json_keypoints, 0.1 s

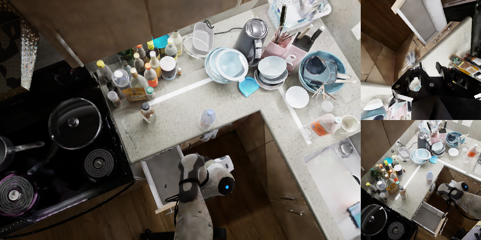R 562 -113 172, 40 16 -90, 35 89 31, 49. Camera 444 6 1464, 23 -2 -97, -7 -100 1
{"arm": {"points": [513.8, -131.3, 280.9, 549.6, -143.2, 161.8, 573.7, -82.1, 183.0]}}

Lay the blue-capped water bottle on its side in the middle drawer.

{"arm": {"points": [556.1, -148.9, 341.7, 604.9, -175.5, 230.0, 623.8, -110.9, 244.0]}}
